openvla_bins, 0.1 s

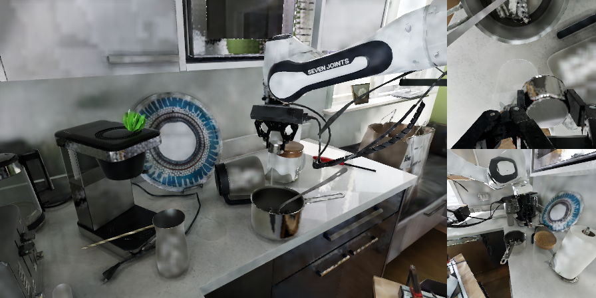R 175 -11 871, 8 82 56, -94 -13 33, 49. Camera 559, -1 -93 -37

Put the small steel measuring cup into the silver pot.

125 133 123 128 141 133 26
